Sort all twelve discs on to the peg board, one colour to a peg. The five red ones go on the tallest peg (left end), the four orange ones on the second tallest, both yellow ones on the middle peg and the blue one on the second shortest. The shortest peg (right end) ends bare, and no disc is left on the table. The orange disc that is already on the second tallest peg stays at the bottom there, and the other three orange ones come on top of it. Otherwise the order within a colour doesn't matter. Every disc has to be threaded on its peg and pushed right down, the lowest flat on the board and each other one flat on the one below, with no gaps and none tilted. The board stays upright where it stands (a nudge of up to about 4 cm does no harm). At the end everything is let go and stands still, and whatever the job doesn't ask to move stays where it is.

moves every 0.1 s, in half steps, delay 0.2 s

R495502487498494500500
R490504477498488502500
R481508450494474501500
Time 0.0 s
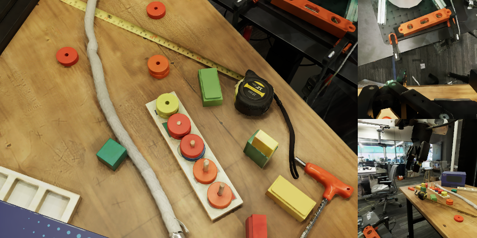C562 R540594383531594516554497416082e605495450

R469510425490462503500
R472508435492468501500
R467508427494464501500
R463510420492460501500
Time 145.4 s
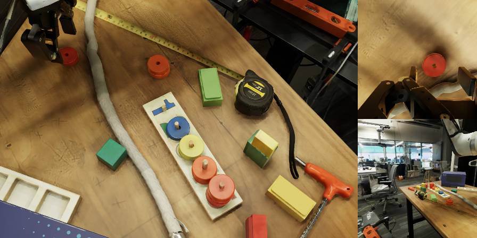C562 R451636356500600501520499598056e539511408

R506496499
R506498501
R506498503
R504498502
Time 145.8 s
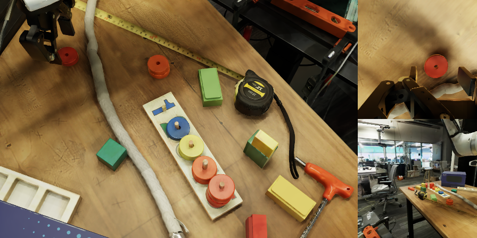C562 R450636355500600500520500598056e539511408

R504498502
R506498503
R506498503
R506498503
R504498502
R504498502
R504498502
R504498502
R504498502
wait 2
R502506502
R502514504
R502522504
R500530504
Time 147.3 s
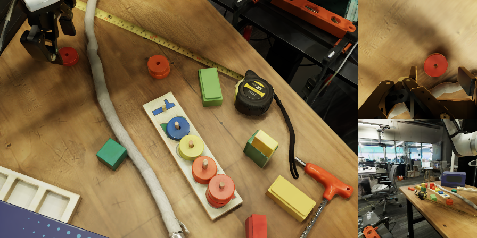C562 R451636355501600501520499598056e539511408

R496532500
R492534497
R488532495
R485530493
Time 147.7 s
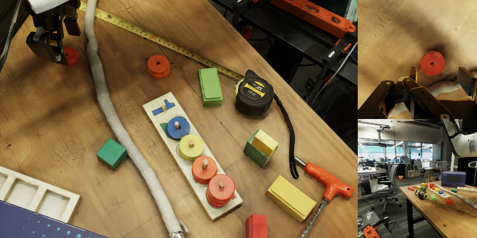C562 R453638356502600501520498598056e538512408

R485526493497500506500
R483522492497500506500
R482518494497500506500
R484516495497500506500
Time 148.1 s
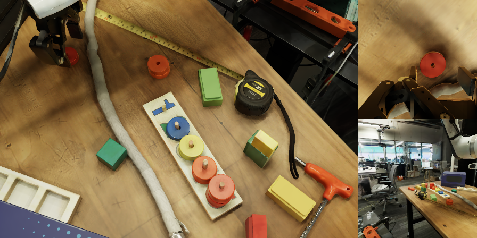C562 R453640356503600501520498598056e538512408

R484516495
R484516495
R488514495498500504489
R490512497500500502489
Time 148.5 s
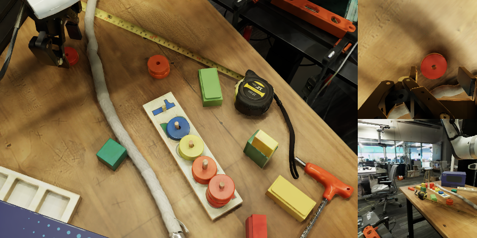C562 R452640356502600501520499598056e537512408

R494506499500500502492
R494500499
R496496500
R498496500
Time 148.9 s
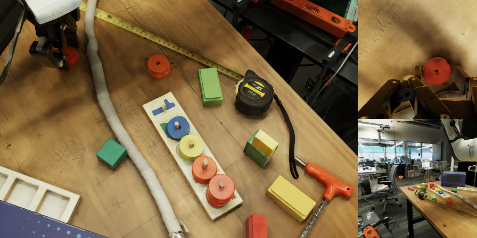C562 R451643356500600500520500598045e536513408

R498496500
R498496500
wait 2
R500498500500500498473
R502498500500500498473
R502500502500500498476
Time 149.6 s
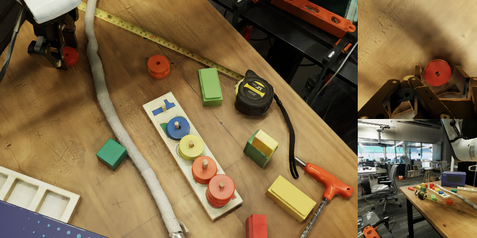C562 R451642355500600500520500598044e536513408

R504500502500500498483
R504500502500500498483
R504500500500500498483
R504500500
R504500500
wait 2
R504494500
R506486503
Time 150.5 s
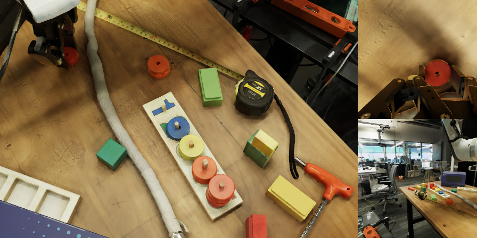C562 R451642356500600500520500598036e536513408

R506478501
R504468500
R502450498
R500436498
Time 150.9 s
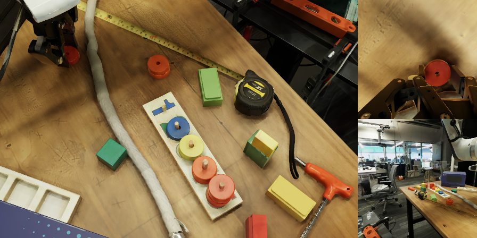C562 R451642356501600500520500598036e537513408

R509414489500510500490
R520396482498518500490
R542414460498526500490
R561438443498528502490
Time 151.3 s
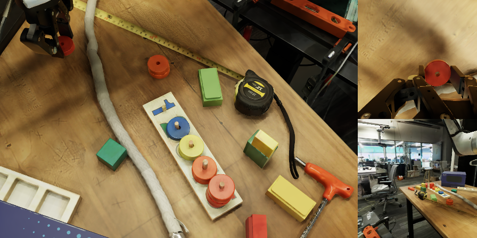C562 R450634356501600501522499598036e539511409

R575464433498528502490
R583486431498526500490
R585496434500528500490
R582496437500528500490
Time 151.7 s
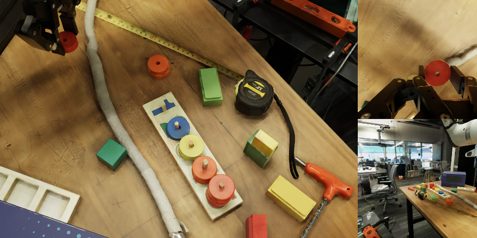C562 R457624348500600500534499594036e545507408

R580496437498528502490
R580494437498528502490
R578492439498530502490
R578492437498530504490
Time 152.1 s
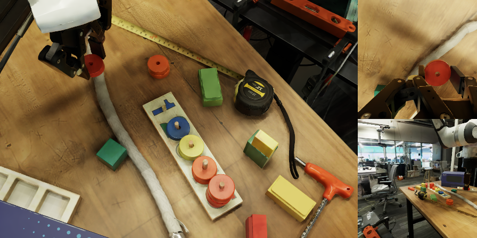C562 R468624337501600501546498589036e548506405

R576492435496530504490
R576494435496528504490
R574494435496528504490
R574494435496530504490
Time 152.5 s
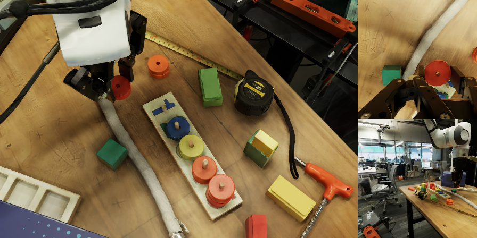C562 R479624327502600502557497582036e552505402

R573494432496530504490
R573496432496530504490
R573496430496528504490
R571496430496528504490
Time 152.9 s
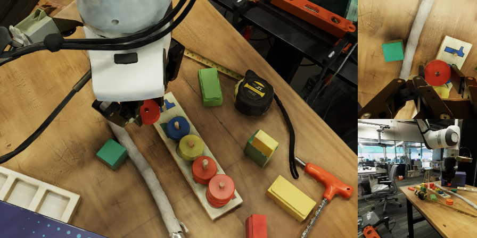C562 R490624317502600502568497573036e555505400

R569496428496528504490
R565496426496528504490
R557498429494526503490
R540500441496520504490
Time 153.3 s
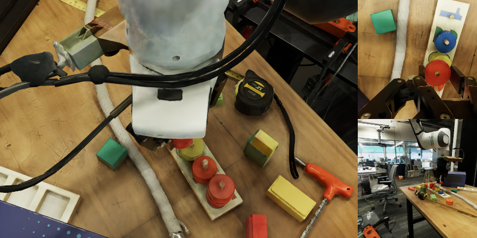C562 R502624308502600503577497564036e558505397

R531504449496518504490
R525506452496514504490
R520506456496512504490
R518506457496510504490
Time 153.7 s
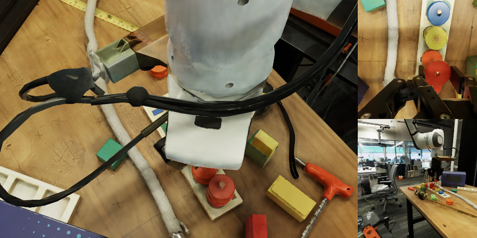C562 R510623301501600502583498556036e560505395

R516506461496508504490
R511506465496508504490
R507506470496506504490
R505510472
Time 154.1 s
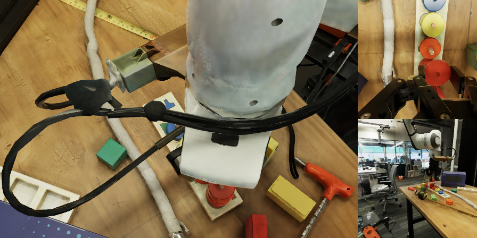C562 R513623297501600502585498552036e560506393

R505512472
R505516472
R505514472
R500512476
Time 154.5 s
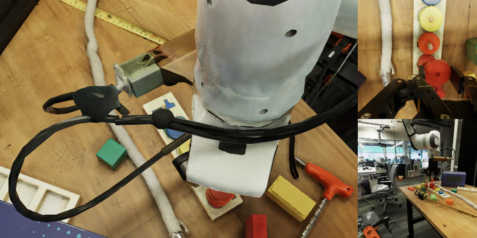C562 R515623295502600502586498551036e561506392

R498508478
R496506480
R494506479
R494506479
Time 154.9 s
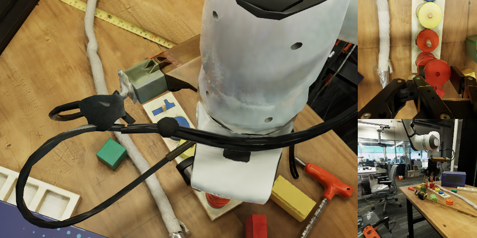C562 R516624295502600502586497551036e560507391

R496506484
R499504490
R499502494
hold
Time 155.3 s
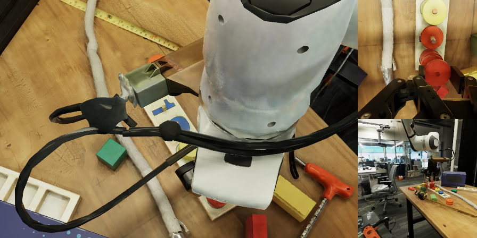C562 R515625292500600500586500550036e560507391

hold
hold
hold
hold
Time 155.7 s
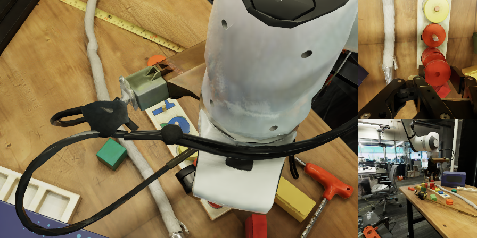C562 R515625292500600500586500550036e560508390

R500502504
R499504506
R499506506
R499506506
R499506506
R500504504
R500504504
R498504504
R500504504
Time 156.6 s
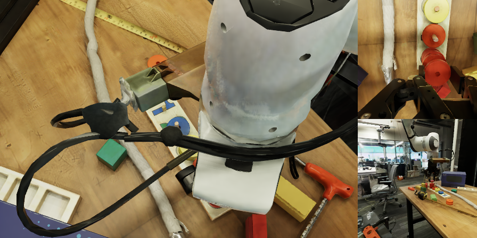C562 R515626292500600500586500550036e560508390

R500504504
R500504504
R500502504
hold
hold
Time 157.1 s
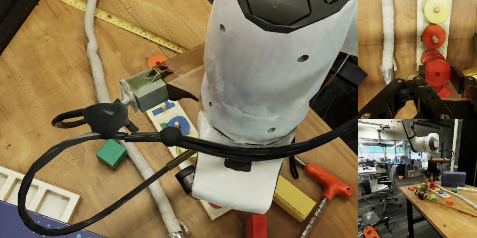C562 R515626292500600500586500550036e560508390

R500500502
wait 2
R500500500
R500502500
hold
R500506500
R500508500
R500512500
R500518498
R500518498
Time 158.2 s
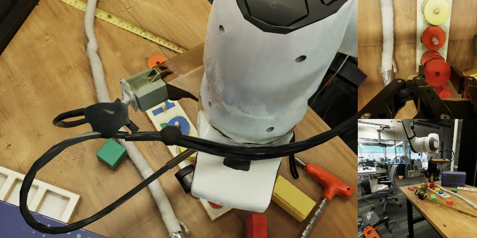C562 R515627292500600500586500550036e560508390

R500514498
R500510498
R500506496
R498504496
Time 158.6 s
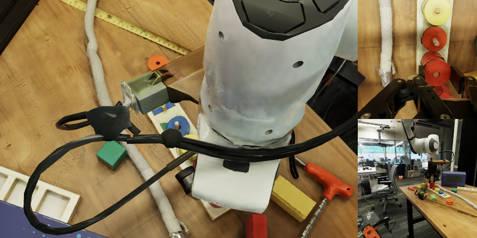C562 R515629293500600500586500550036e559508390

R498504496
R498504496
R500504496
R500504496
R500504496
R500504496
R500502496
R500502496
R500502498
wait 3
R500502500502500498521
R500502500502500498521
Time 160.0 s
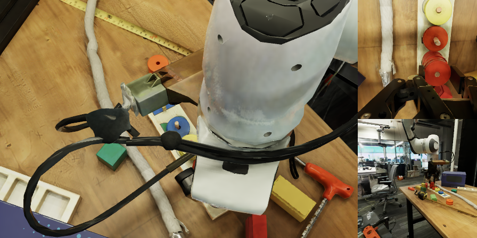C562 R515629292500600499586501550036e559509389

R500502500502500498520
R500498502502500500512
R498490502
R500486502
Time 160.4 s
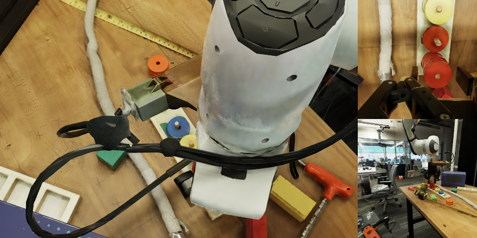C562 R515631292500600500586500551054e559509389

R500488504
R501490506
R503492508
R503494508
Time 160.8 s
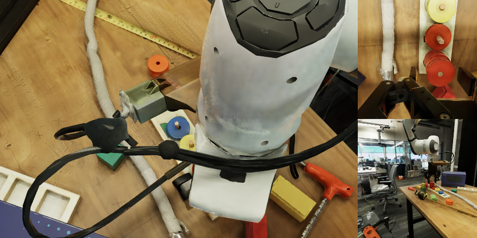C562 R515630291500600500586500551056e558510388

R503494508
R503496506
R501486506
R502476504500502500500
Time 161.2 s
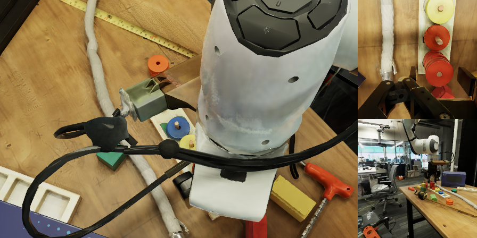C562 R515630292500600500586500551056e559509389

R494464526500510500500
R484456547498516500500
R475466570498520498500
R474480590498522498500
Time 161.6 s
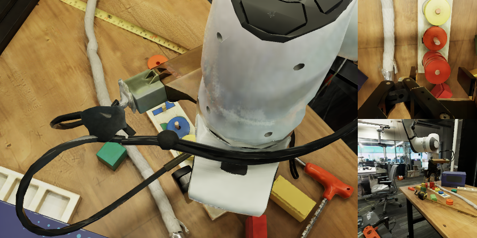C562 R514626293499600501587500549056e560508390

R475494598498522496500
R477502598496522496500
R477504594494522497500
R476504590494522499500
